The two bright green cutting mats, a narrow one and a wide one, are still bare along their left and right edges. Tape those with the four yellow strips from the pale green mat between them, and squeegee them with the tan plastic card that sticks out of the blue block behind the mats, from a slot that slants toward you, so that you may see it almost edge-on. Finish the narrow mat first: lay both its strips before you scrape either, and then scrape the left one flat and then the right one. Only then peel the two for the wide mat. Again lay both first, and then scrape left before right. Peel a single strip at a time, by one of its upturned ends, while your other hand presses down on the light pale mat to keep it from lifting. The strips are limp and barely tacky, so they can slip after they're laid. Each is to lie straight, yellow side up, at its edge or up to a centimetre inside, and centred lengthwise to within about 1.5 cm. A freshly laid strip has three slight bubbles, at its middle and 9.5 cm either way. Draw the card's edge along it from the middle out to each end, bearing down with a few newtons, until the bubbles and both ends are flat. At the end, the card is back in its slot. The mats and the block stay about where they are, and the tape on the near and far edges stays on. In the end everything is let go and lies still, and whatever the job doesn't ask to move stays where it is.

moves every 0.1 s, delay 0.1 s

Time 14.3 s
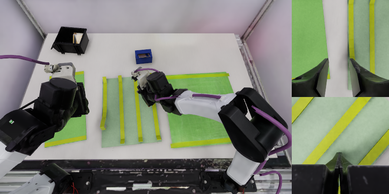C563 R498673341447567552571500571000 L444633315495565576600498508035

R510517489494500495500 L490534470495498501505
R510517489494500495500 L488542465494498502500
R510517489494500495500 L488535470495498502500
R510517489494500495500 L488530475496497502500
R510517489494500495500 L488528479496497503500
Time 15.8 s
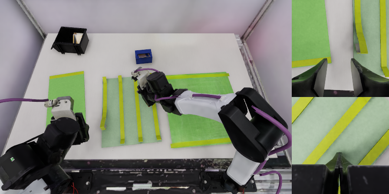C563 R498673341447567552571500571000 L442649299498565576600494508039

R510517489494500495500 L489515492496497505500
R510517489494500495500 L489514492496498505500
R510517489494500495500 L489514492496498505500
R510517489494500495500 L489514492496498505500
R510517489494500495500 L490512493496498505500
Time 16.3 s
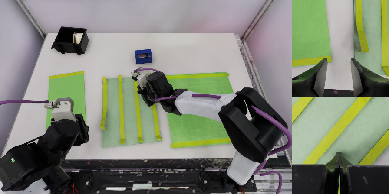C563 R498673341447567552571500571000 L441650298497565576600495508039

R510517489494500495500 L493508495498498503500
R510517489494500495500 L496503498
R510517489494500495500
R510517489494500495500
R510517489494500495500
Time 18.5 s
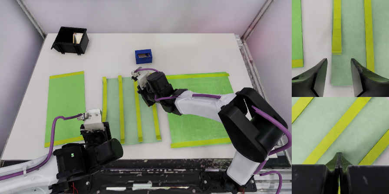C563 R498673341447567552571500571000 L458661300492554584600499510039

R510517489494500495500 L502504515503501501500
R510517489494500495500 L502502510
R510517489494500495500 L502502509
R510517489494500495500 L502503509
R510518489494500495500 L500506510501501502500
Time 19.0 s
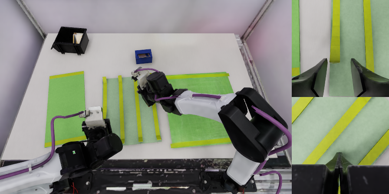C563 R498673341447567552571500571000 L458662304492551586599498510039

R510517489494500495500 L499507509
R510517489494500495500 L501505506
R510517489494500495500 L502502504
R510517489494500495500 L502501503
R510517489494500495500 L501502502
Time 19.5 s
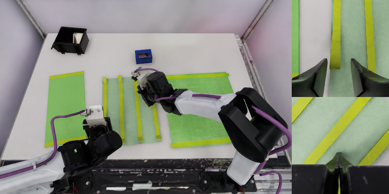C563 R498673341447567552571500571000 L458663306491550586599500510039

R510517489494500495500 L500502501
R510517489494500495500 L500503501
R510517489494500495500 L500503500
R510517489494500495500 L501503500
R510517489494500495500
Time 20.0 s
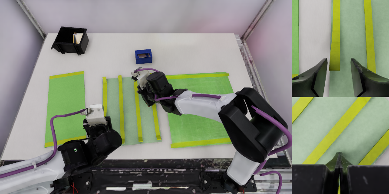C563 R498673341447567552571500571000 L458664306492550586600500510039

R510517489494500495500
R510517489494500495500
R510517489494500495500
R510517489494500495500
R510517489494500495500 L498501497499499500495
R510517489494500495500 L497502495499499500495
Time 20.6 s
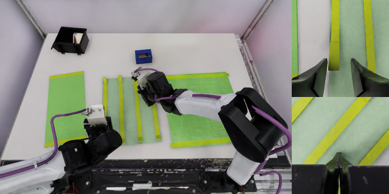C563 R498673341447567552571500571000 L458664306492551586600500509039

R510517489494500495500 L496503493
R510517489494500495500 L495504491498500500494
R510517489494500495500 L494505490498499501495
R510518489494500495500 L495504490498500501500
R510517489494500495500 L497502492
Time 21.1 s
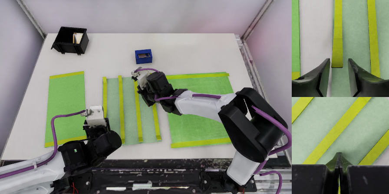C563 R498673341447567552571500571000 L457665305491552585600501509030

R510517489494500495500 L497501495
R510517489494500495500 L497500496
R510518489494500495500 L498500496
R510517489494500495500 L498499496
R510517489494500495500 L499499497
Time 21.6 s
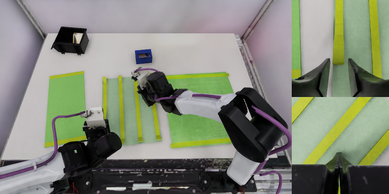C563 R498673341447567552571500571000 L457666304491553585600502509030

R510517489494500495500 L498499499
R510517489494500495500
R510517489494500495500
R510517489494500495500
R510517489494500495500
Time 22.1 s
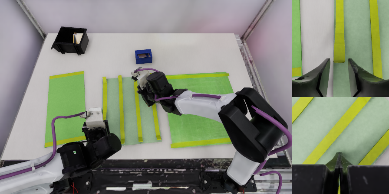C563 R498673341447567552571500571000 L457666303491553584600502509030

R510517489494500495500 L500500501500499500476
R510517489494500495500 L500499501500499500476
R510517489494500495500 L500499501500499500484
R510517489494500495500 L500500501500500500491
R510517489494500495500 L500499501500500500491
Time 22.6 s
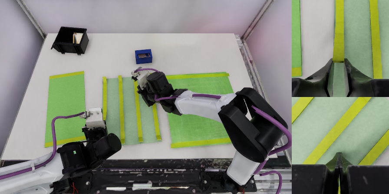C563 R498673341447567552571500571000 L457666303491553584600501510016

R510517489494500495500 L500499500500500500491
R510518489494500495500 L501495502497500500490
R510517489494500495500 L501491504494500499490
R510517489494500495500 L501490504489500499490
R510517489494500495500 L503489503485501498490
R510517489494500495500 L505493499481503498490
R510518489494500495500 L505498495477504498490
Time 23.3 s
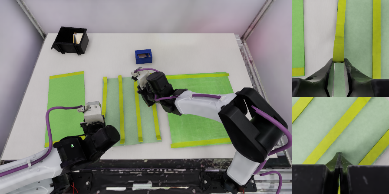C563 R498673341447567552571500571000 L456663305489560579599501513016

R510517489494500495500 L505502493475505498490
R510517489494500495500 L506504491473505498490
R510517489494500495500 L506504490473506497490
R510518489494500495500 L507503490473506497490
R510517489494500495500 L507502489473506496490
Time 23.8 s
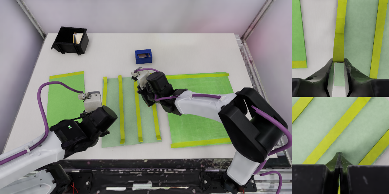C563 R498673341447567552571500571000 L455663305489579560599502515016

R510517489494500495500 L507502489473506496490
R510517489494500495500 L507502489473506495490
R510517489494500495500 L507502488473505495490
R510518489494500495500 L507502488473505494490
R510517489494500495500 L507502487473505494490
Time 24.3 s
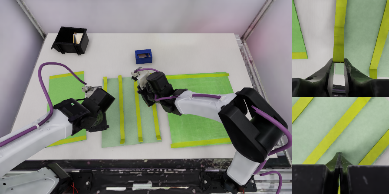C563 R498673341447567552571500571000 L455664303491592537599504514016

R510517489494500495500 L507502486473505494490
R510517489494500495500 L507502485473505494490
R510517489494500495500 L507502484473504493490
R510517489494500495500 L506502483472504493490
R510517489494500495500 L507502481471503492490
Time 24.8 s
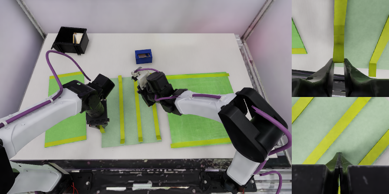C563 R498673341447567552571500571000 L456666303493599509599505512016

R510518489494500495500 L507503480469503492490
R510517489494500495500 L506505482479503494490
R510517489494500495500 L505506486489503495490
R510517489494500495500 L505508487500503496490
R510517489494500495500 L504509489507503497490
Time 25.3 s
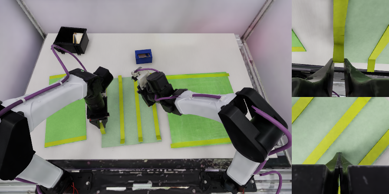C563 R498673341447567552571500571000 L456667304497600492599504512016

R510517489494500495500 L504511489513503499490
R510518489494500495500 L504513489516502500490
R510517489494500495500 L504516491517501501490
R510517489494500495500 L503518493517499501490
R510517489494500495500 L503520494518499502490
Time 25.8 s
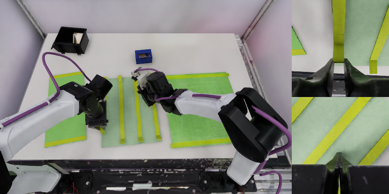C563 R498673341447567552571500571000 L456666302498599514600501508016

R510518489494500495500 L504523495518498502490
R510517489494500495500 L504525494515498502490
R510517489494500495500 L504527495511498501490
R510517489494500495500 L503527493498497499490
R510517489494500495500 L504528488485498498490
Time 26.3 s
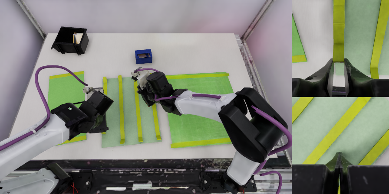C563 R498673341447567552571500571000 L456665304495591542600502509016

R510518489494500495500 L504525479473500497490
R510517489494500495500 L505511485474500495490
R510517489494500495500 L506504490475500494490
R510517489494500495500 L505505488474502494490
R510517489494500495500 L505506487474502494490
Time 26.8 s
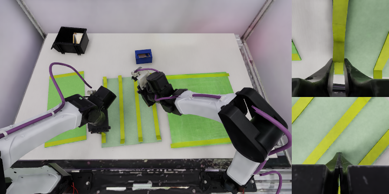C563 R498673341447567552571500571000 L456672300494598517599504511016

R510517489494500495500 L505507486473503494490
R510517489494500495500 L505505489480503495490
R510517489494500495500 L505503492487503495490
R510517489494500495500 L505501495494502496490
R510517489494500495500 L505499497497502496490
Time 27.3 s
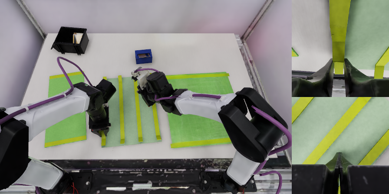C563 R498673341447567552571500571000 L456674297496600494599505510016

R510517489494500495500 L504499498498501496490
R510517489494500495500 L505499499498501496490
R510517489494500495500 L504499499498501496490
R510517489494500495500 L504500499498501497490
R510518489494500495500 L503500500
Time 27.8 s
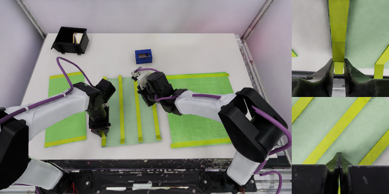C563 R498673341447567552571500571000 L457674297498600492600503509016

R510517489494500495500 L503500500
R510517489494500495500 L503499500
R510517489494500495500 L502499501
R510517489494500495500 L502499501
R510517489494500495500
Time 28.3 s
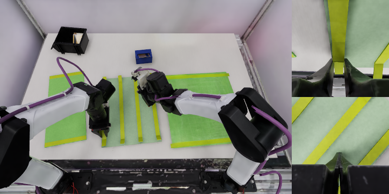C563 R498673341447567552571500571000 L457674296499600491600502509016

R510517489494500495500
R510517489494500495500
R510517489494500495500 L501499501501500500521
R510517489494500495500 L501499500501500500521
R510517489494500495500 L500500500501500500518
R510517489494500495500 L498500500
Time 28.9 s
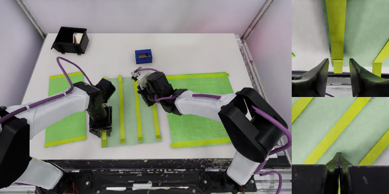C563 R498673341447567552571500571000 L458674296500600491600501509035

R510517489494500495500 L497500500
R510517489494500495500 L497500500
R510517489494500495500 L497500500
R510517489494500495500 L498500495505500502500
R510517489494500495500 L499499489509500502500
